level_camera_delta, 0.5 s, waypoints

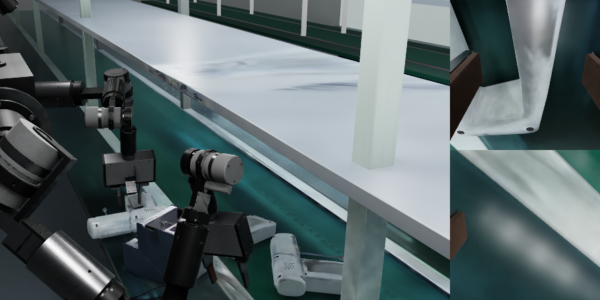R 10 663 1050, 24 96 11, 87 -16 -47, 74. L -277 675 1485, -9 94 32, -96 0 -28, 49. Camera 730, 0 33 94, 100 0 0

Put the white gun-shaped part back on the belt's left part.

L499526501500500500494
